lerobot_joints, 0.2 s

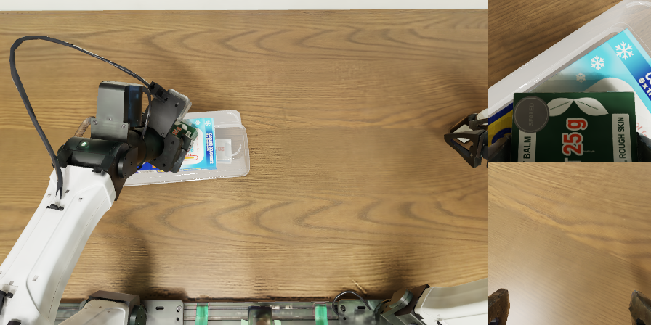R joints -41 103 75 -54 -47 -63, 342 -392 152, 56 48 -68, 46 -86 -23, 70. L joints -8 78 54 -33 13 18, 333 169 148, 49 -28 -83, -49 -87 0, 63. Camera 61 34 787, 33 0 -95, 0 -100 0
{"right_j1.pos": -41.5, "right_j2.pos": 102.6, "right_j3.pos": 74.9, "right_j4.pos": -54.0, "right_j5.pos": -46.8, "right_j6.pos": -62.6, "right_grip.pos": 74, "left_j1.pos": -8.4, "left_j2.pos": 78.0, "left_j3.pos": 53.5, "left_j4.pos": -32.5, "left_j5.pos": 12.9, "left_j6.pos": 18.5, "left_grip.pos": 67}

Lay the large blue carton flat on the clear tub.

{"right_j1.pos": -44.5, "right_j2.pos": 109.0, "right_j3.pos": 86.4, "right_j4.pos": -61.3, "right_j5.pos": -45.4, "right_j6.pos": -75.3, "right_grip.pos": 74, "left_j1.pos": -8.4, "left_j2.pos": 78.0, "left_j3.pos": 53.5, "left_j4.pos": -32.5, "left_j5.pos": 12.9, "left_j6.pos": 18.5, "left_grip.pos": 61}
